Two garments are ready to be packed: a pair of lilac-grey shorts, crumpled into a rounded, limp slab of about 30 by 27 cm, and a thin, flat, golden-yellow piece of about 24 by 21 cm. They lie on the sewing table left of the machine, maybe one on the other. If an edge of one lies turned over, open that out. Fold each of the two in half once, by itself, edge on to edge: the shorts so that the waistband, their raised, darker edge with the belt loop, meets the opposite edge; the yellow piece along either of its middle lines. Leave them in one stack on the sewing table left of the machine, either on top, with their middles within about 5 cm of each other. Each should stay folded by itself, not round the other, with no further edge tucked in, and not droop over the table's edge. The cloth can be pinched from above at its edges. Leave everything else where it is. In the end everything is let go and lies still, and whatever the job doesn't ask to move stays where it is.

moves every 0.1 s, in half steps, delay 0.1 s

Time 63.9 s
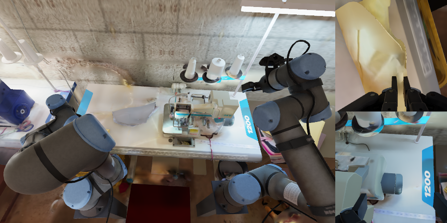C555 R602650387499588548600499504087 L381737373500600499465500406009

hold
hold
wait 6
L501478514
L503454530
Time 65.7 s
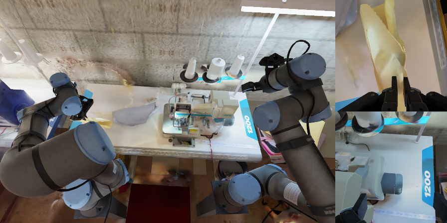C555 R602650387499588548600499504087 L389719389500600500470500405009

L521486519500496500492
L519486517
L521488517500496500492
L523490517500496500492
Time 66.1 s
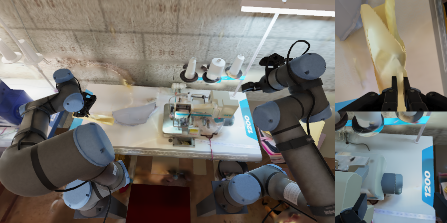C555 R602650387499588548600499504087 L393716392500600500472500404009

L525490519
L525490519500496500492
L525490519500496500492
L525492517500494500492
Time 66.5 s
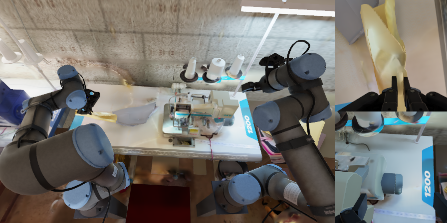C555 R602650387499588548600499504087 L397715395500600500474500403009

L525492517
L527492517500496500492
L527492517
L527494517500496500492
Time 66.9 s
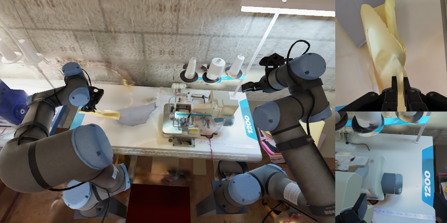C555 R602650387499588548600499504087 L402713398500600500477500403009

L527494517500496500492
L527494517500494500492
L529494515
L529496515500496500492
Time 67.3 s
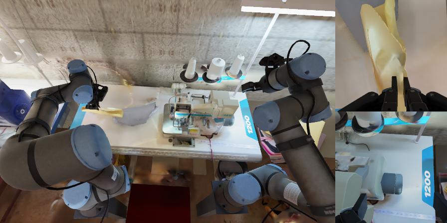C555 R602650387499588548600499504087 L407712401500600500480500402009

L529496515
L529496515500496500492
L529496515
L529498515500494500492
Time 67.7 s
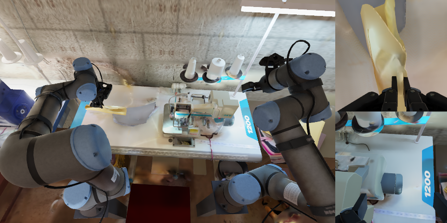C555 R602650387499588548600499504087 L412711404500600500481500402009

L518498509
L518498509
L523498511500498500492
L531498515
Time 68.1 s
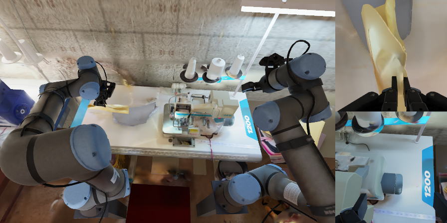C555 R602650387499588548600499504087 L416710406500600500484500401009

L529498515500496500492
L529496515
L529496515500494500492
L520498509
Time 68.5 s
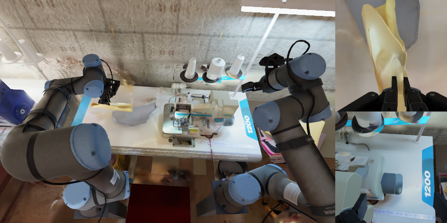C555 R602650387499588548600499504087 L423710409500600500486500401009

L518500509
L523498511500498500492
L529496515
L529496515500496500492
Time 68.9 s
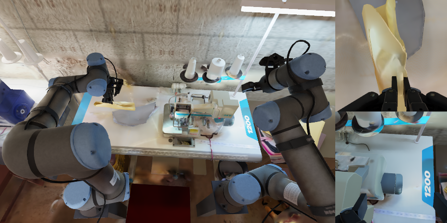C555 R602650387499588548600499504087 L426709411500600500488500401009

L529498515
L531498515500494500492
L520498509
L518498509
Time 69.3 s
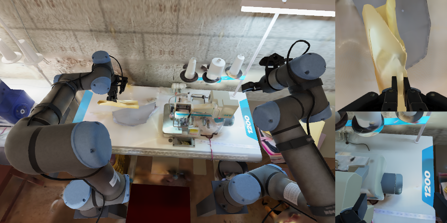C555 R602650387499588548600499504087 L431709413500600500491500400009

L521498511500498500492
L529498515
L529498515500496500492
L527498513
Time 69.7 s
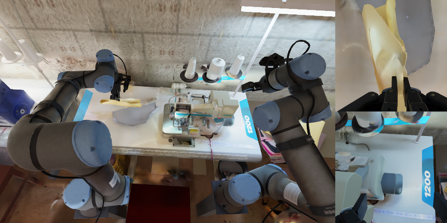C555 R602650387499588548600499504087 L435708416500600500492500400009

L525498511500496500492
L522498509
L518498509500496500492
L516498509
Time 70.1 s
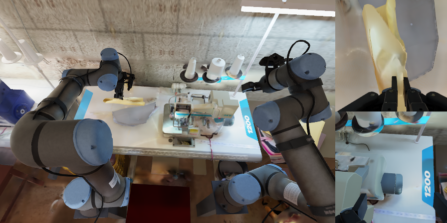C555 R602650387499588548600499504087 L440707418500600500494500400009

L514500507
L514500507498498500492
L514500507
L512498507
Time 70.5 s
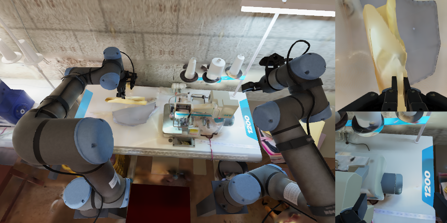C555 R602650387499588548600499504087 L443707419500600500496500400009

L510500506
L508500504
L508500504500498500492
L508500504
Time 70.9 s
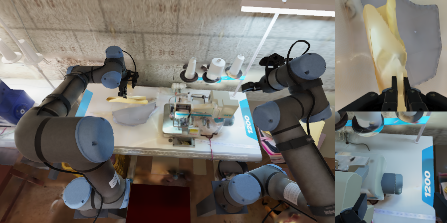C555 R602650387499588548600499504087 L444707420500600500496500400009

L508500504
L506500504
L506500502
L504500502
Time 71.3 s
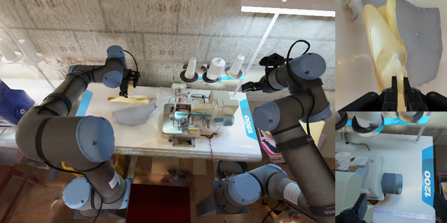C555 R602650387499588548600499504087 L446707421500600500497500400009

L506500502
L504500504500498500492
L506500504
L504500502
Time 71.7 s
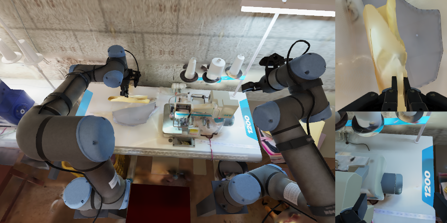C555 R602650387499588548600499504087 L447707421500600500497500400009

L504500502
L504500502
L506500504
L506500504
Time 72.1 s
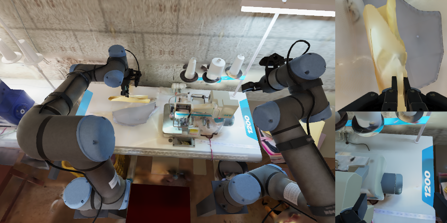C555 R602650387499588548600499504087 L448706421500600500498500400009

L504502502
hold
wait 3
L500512498
L500524496
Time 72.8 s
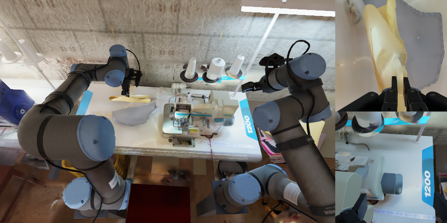C555 R602650387499588548600499504087 L448707422500600500498500400009

L502534494
L502534492
L502534492
L502530494
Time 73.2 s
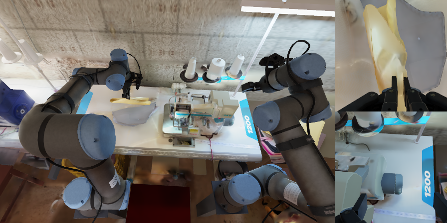C555 R602650387499588548600499504087 L448712421500600500498500400009

L504528490
L503526486
L503528482
L505526482
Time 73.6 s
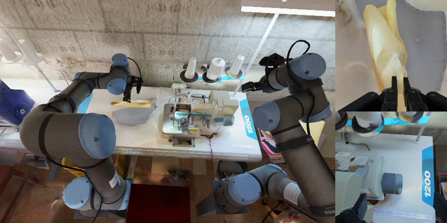C555 R602650387499588548600499504087 L449717419500600500498500400009

L505526482
L503514488
L503512486
L505514482
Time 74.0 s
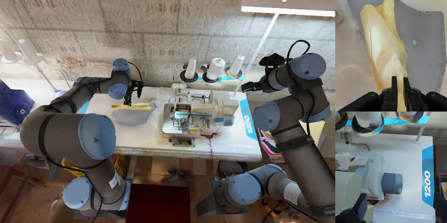C555 R602650387499588548600499504087 L450722416500600500498500400009

L507520476
L507520476
L505516480
L505516480
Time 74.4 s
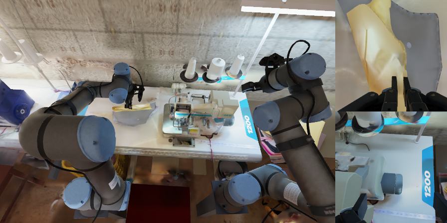C555 R602650387499588548600499504087 L451725412500600500498500400009

L507516478
L507518476
L507518478
L505518478
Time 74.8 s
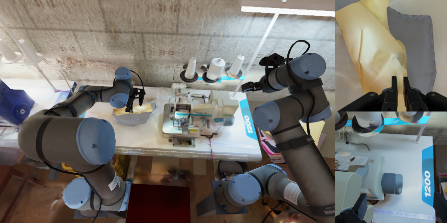C555 R602650387499588548600499504087 L452729408500600500498500400009

L507518478
L503514484
L504508490
L502506492
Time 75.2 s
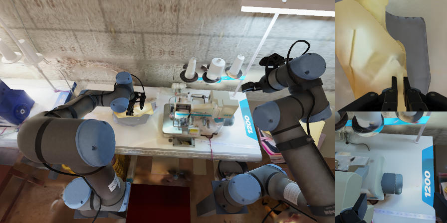C555 R602650387499588548600499504087 L453732405500600500498500400009

L502500494500498500514
L500492498500498500514
L500478500500500500529
L500466502502500500521
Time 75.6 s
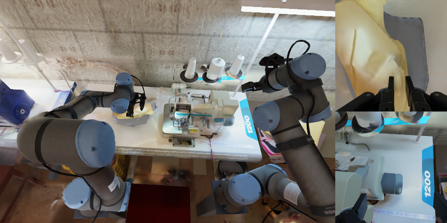C555 R602650387499588548600499504087 L453732404500600499499499400020

L500450502502500500526
L500440502502500500516
L500456502500500500511
L500480500
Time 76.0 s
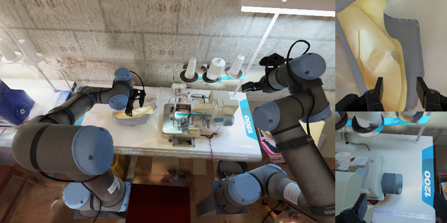C555 R602650387499588548600499504087 L453724404500600500499500400048

hold
hold
hold
hold
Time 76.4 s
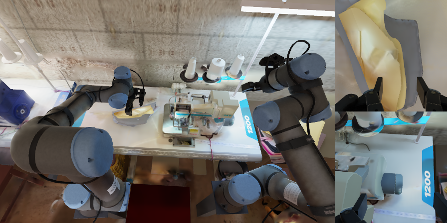C555 R602650387499588548600499504087 L453723404500600500499500400049

hold
L477458489500500500510
L457418480500500500510
L439386473502500500519
L439388473502500500510
L437388471502500500519
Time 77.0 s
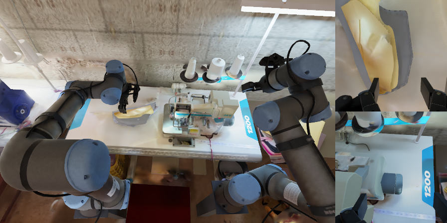C555 R602650387499588548600499504087 L445709400500600500499500400063

L439390473500500500511
L439390473500500500520
L439390473500500500511
L459430482500500500510
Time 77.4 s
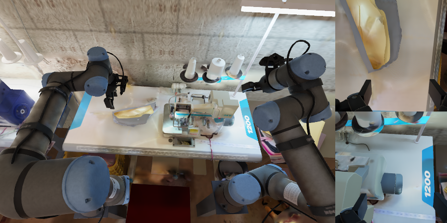C555 R602650387499588548600499504087 L434689395500600500498500400083

L482470493
hold
hold
hold
